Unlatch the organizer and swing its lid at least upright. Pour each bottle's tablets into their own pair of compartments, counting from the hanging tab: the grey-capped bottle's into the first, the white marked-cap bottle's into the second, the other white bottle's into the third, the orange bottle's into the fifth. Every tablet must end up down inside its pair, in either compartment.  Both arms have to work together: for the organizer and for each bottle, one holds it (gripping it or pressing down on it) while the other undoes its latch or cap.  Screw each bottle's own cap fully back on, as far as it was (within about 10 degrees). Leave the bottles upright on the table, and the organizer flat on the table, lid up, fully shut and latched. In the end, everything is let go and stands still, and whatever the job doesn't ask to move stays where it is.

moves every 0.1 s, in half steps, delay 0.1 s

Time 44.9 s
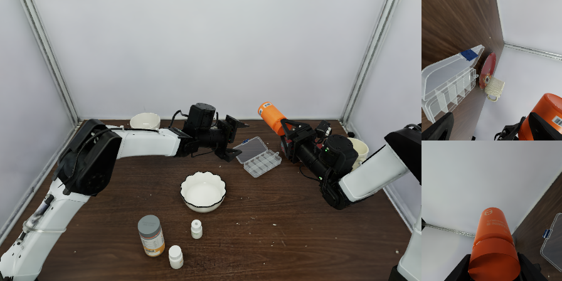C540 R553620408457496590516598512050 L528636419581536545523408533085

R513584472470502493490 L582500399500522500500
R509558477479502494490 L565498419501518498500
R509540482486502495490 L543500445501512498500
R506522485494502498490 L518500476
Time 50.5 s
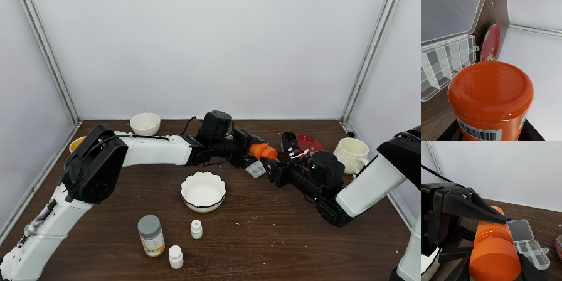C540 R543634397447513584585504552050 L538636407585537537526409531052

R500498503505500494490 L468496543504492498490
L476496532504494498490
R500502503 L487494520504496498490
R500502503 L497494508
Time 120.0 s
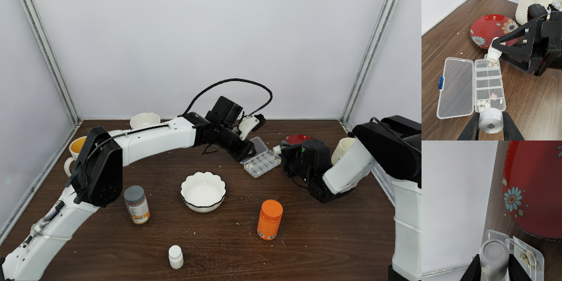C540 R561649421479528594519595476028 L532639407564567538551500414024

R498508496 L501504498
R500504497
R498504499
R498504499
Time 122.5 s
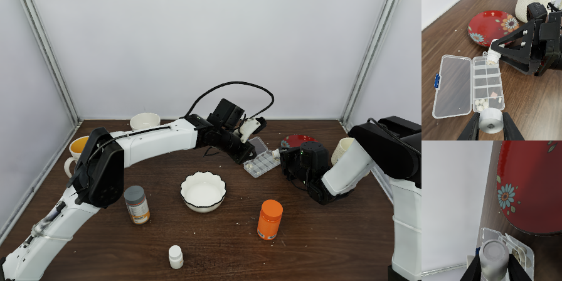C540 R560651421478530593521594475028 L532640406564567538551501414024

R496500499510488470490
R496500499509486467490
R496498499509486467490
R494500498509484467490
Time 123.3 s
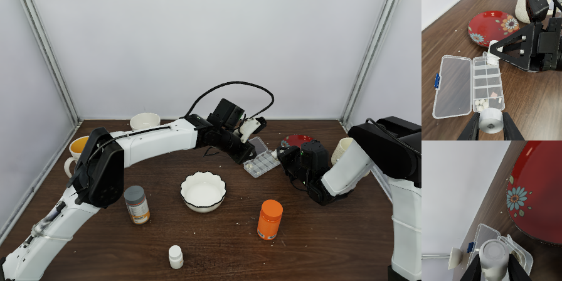C540 R559651421476529593548587486028 L533640406564567538551501414024

R492500497508484466490
R492500497509484467490
R492500497509484467490
R492500497509484467490
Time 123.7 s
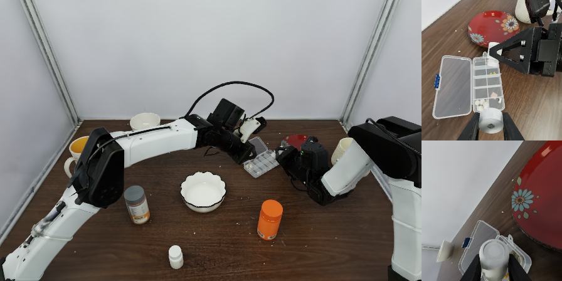C540 R558651420474529592560579492028 L533640406564567538551501414024

R492500497509484467490
R492500497509484467490
R491500496508482469490
R491500496508482469490
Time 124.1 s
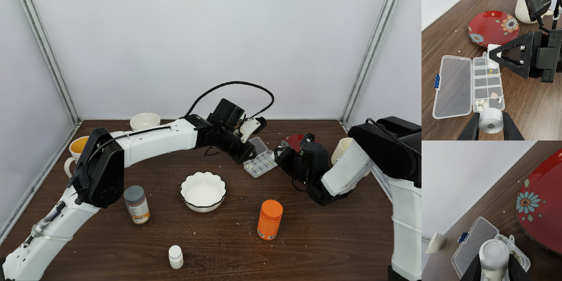C540 R557651420472529592571571500028 L533640406564567538551501414024

R489500494509482467490
R489500494512480464490
R489500494515478456490
R489500494517476450490
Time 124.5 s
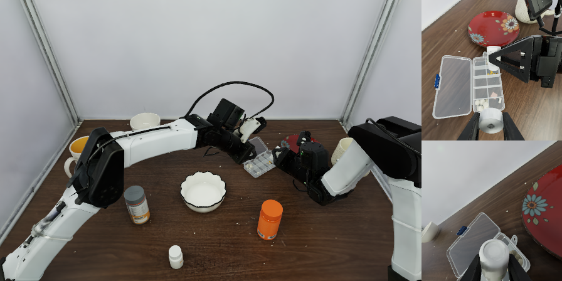C540 R556651420469529591580559509028 L533640406564567538551501414024

R494500495514482461490
R495500496510486473490
R492478497510488487490
R489456494509488494490
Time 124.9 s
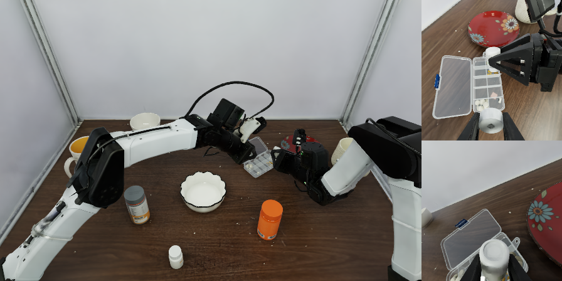C540 R555651419467529590587547517028 L533640406564567538550501414024

R485434496501490526490 L516466512516500475490
R484412498492494551490 L532434524534500448490
R483406500476498582490 L531422525539500437490
R483416500462498604490 L536388529545500426490
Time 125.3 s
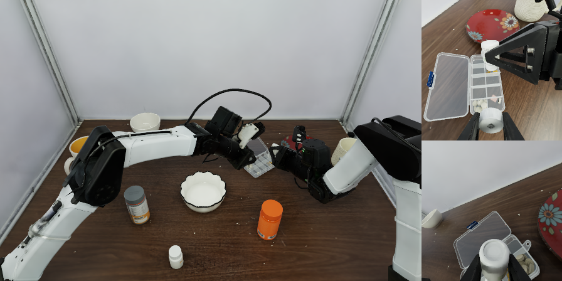C540 R552643418460524588578559519028 L533646406569560540550501413024

R484432501451498616490 L536364529546500422490
R485440504447498622490 L527364527544498423490
R486444505443500624490 L517396525536498432490
R487440508441504626490 L509430522527496443490
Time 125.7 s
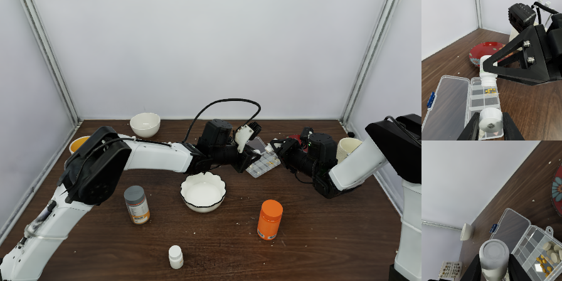C540 R551640417451523584537593497028 L537639408582531547550501413024

R490442510460504595490 L505450516518498459490
R490444513479502562490 L502474514509498474490
R493446512495500534490 L500498510502498487490
R496448515503498520490 L498518509498498493490
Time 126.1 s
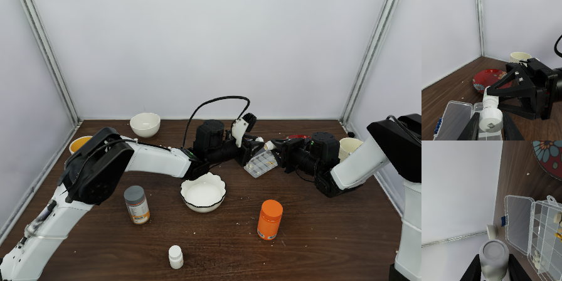C540 R550639417446521582502597477028 L538629409586512549550501413024

R498450516508498513490 L498526509
R498452516508498509490 L497530510
R500456513510498507490 L497532508494498501490
R501468506508500503490 L498522506
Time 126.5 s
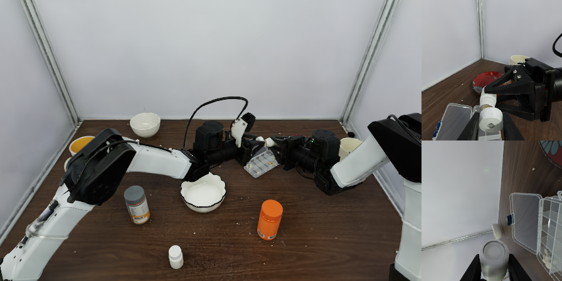C540 R550636418445518582498597477028 L538631410586511550550499413024

R500480500 L498502503
R500488500 L500492500
R500496500 L500490500
L500492500
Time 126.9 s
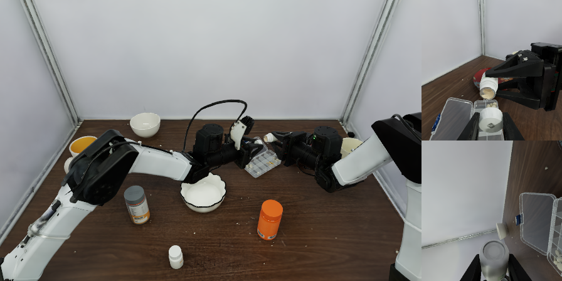C540 R550633419445515582496598479028 L538633410586512550551498414024

L501492498
L500492500
L501492498
L500494500
L500494500
L500492500
L498492506
L494490511
L494490511
L496490509
L500490507
L502490504
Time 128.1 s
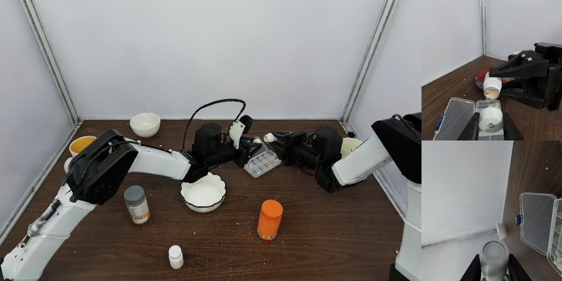C540 R550633419445515582497598480028 L537633412585512551551498414024

L503490502
L502492501
L502496501
hold
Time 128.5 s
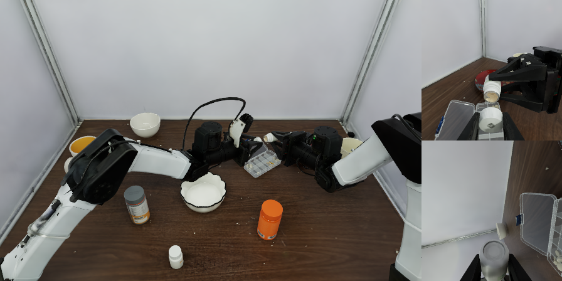C540 R550633419445515582497598480028 L537632412586511550550498414024

hold
hold
hold
hold
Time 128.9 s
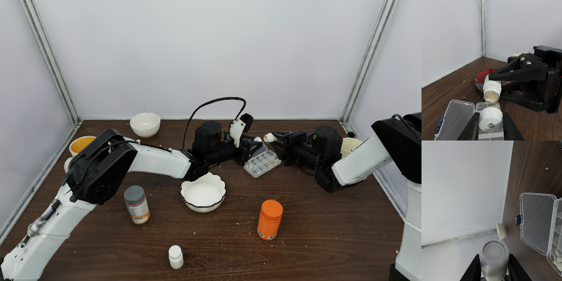C540 R550633419445515582497598480028 L537632412586512550551498414024

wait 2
R477502491500494500490
R456500479500488500490
R448502476500486500490
R445502474498486499490
R452502477500488500490
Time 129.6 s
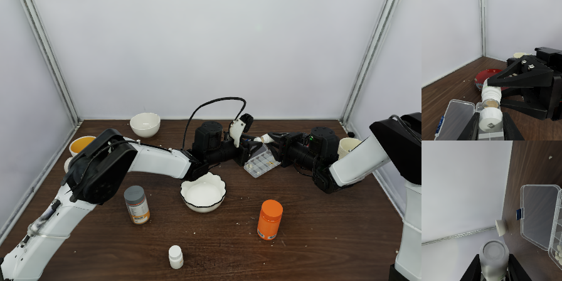C540 R544633417441515579498598480028 L537632412586512550551498414024

R460502480500490500490
R469502485500492500490 L508500503
R478502489498494499490 L515500506
R483502490498494499490 L515500506
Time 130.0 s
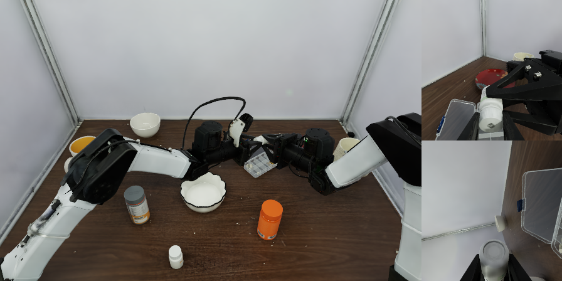C540 R542632416441514579498598481028 L537632412586513550551498414024

R481506488497492500490 L512504504
R476508485496490499490 L507506500522502511490
R475510484496488499490 L507506500543504522490
R476510485496488499490 L507506500575508540490
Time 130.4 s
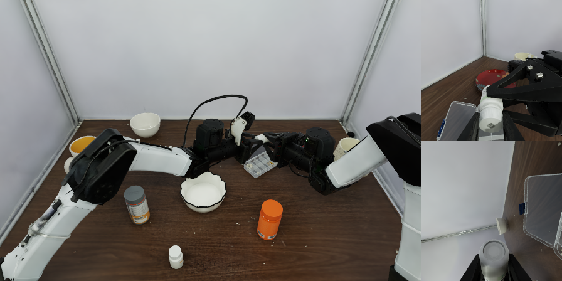C540 R543632416442514580497598481028 L538632413586513550550504414024

R478508486496488499490 L506506502597510554490
R480508487496490499490 L506502502613512562490
R481508486496490499490 L507500500621514565490
R487506490497492500490 L500500497626514569490
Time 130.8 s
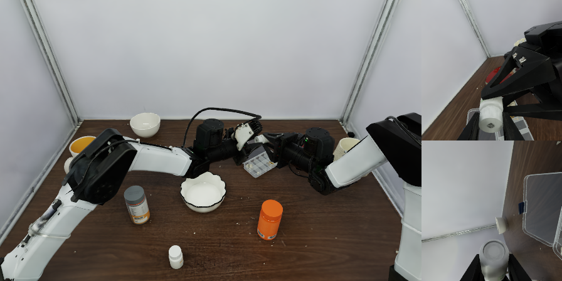C540 R542632416442514580498598481028 L538632413585514550537552423024

R493506492497494500490 L493502492629514571490
R493506492497494500490 L493502492631516572490
R493504492497494500490 L494500491631516572490
R494498495 L498494493598510553490
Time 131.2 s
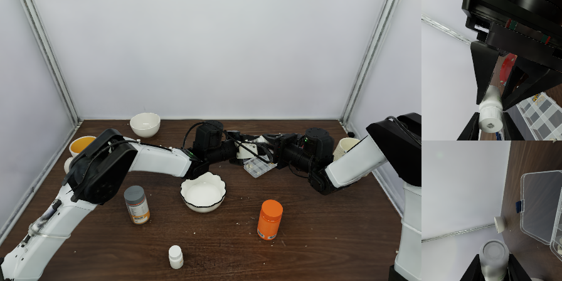C540 R542634416441516579498598479028 L538633412586514550506593464024

R495496496 L496492495565506533490
R495496496 L498492496532502514490
R495498496 L498496496515500506490
R495502496 L496498495512500507490
